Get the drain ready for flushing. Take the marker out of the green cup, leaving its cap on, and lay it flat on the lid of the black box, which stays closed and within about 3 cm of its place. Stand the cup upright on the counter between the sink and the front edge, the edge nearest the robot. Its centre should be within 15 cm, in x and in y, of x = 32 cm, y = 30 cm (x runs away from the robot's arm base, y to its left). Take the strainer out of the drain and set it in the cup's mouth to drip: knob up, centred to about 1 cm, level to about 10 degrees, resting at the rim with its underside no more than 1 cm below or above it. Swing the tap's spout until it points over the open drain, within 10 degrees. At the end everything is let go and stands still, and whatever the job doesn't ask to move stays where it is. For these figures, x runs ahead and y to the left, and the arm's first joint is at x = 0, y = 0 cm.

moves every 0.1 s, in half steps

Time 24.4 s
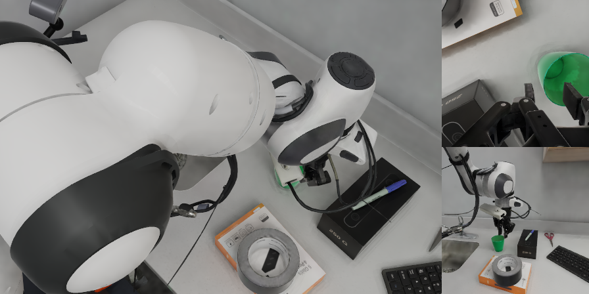C556 R542697368496599513473486595034e467567295

R502500503
R502500503
R502500503
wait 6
R498522504
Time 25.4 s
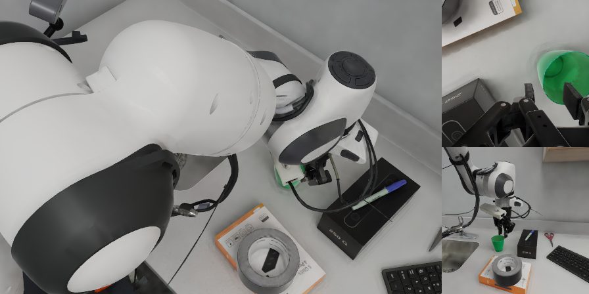C556 R542696368497599513473486595034e467568295

R497540507
R498556508
R501564512
R502560511
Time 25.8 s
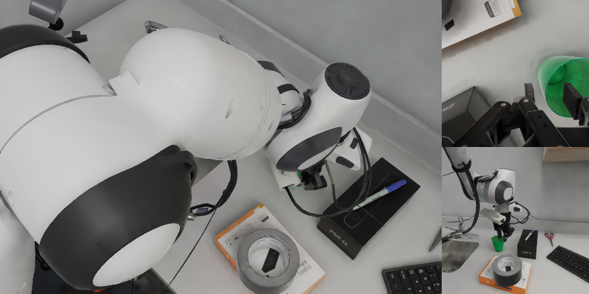C556 R541704369495599514473486595034e471570297

R503552508
R506532505
R507514503
R507502500
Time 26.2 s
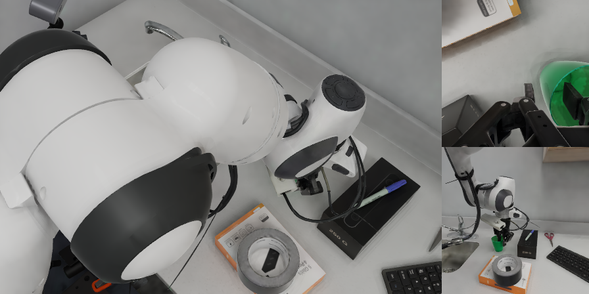C556 R540710370494599514473485595034e474573299

R506496498
R506496498
R505496497
R505498497498498497465
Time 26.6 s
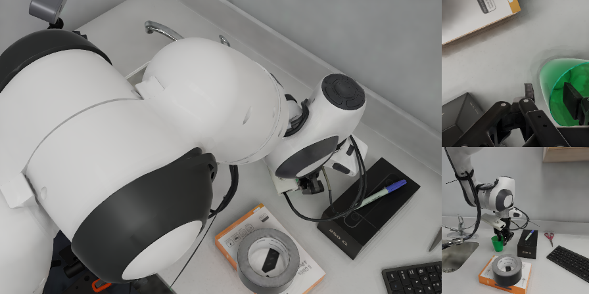C556 R541709370495599514473485595034e474573299

R502498496498498497465
R501498497499500498466
R499498498500500500479
R498498497500500500493
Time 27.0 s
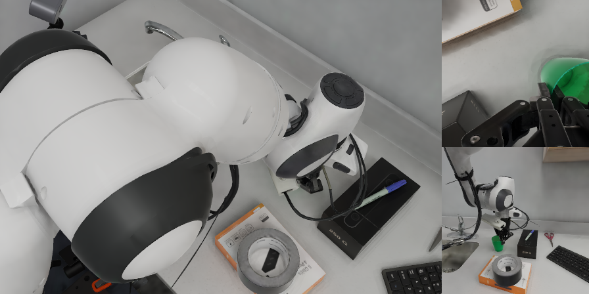C556 R541709370496599513473486595004e474573299

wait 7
R498474497
R498448497
R498404497
R492370496
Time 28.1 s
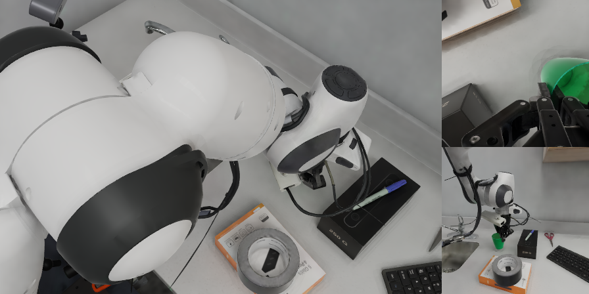C556 R543703370497599513472487595004e471571298

R491366497
R488376501
R488420504
R487460506503500505496
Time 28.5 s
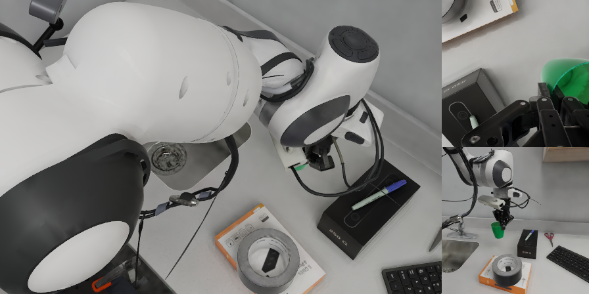C556 R543686369499599512472488595004e462565294

R490490510503500508496
R490504510503500508496
R490504510503500508496
R491504511503500508496
